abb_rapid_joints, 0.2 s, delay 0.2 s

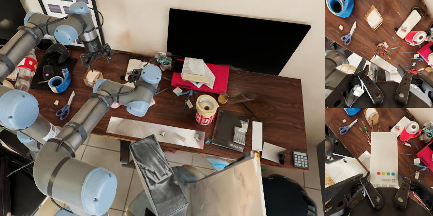R joints -52 -103 -95 -64 104 -58, 515 96 231, -4 27 -96, 99 11 -1, 81. L joints -50 -82 -103 -94 79 -46, 418 338 292, 1 -25 -97, 100 -5 2, 87. Camera 235 -535 1326, 27 43 -86, 86 -52 0
T_ROB_R: MoveAbsJ [-51.7,-102.6,-95.4,-63.7,103.9,-57.6], vmax, fine, tool0;
T_ROB_R: g_MoveTo 81.5;
T_ROB_L: MoveAbsJ [-49.7,-82.3,-102.9,-94.0,79.0,-46.5], vmax, fine, tool0;
T_ROB_L: g_MoveTo 86.6;

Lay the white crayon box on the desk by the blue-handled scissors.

T_ROB_R: MoveAbsJ [-50.3,-102.9,-98.7,-59.5,103.4,-55.8], vmax, fine, tool0;
T_ROB_R: g_MoveTo 41.4;
T_ROB_L: MoveAbsJ [-63.9,-86.1,-103.0,-87.4,73.9,-68.4], vmax, fine, tool0;
T_ROB_L: g_MoveTo 86.3;
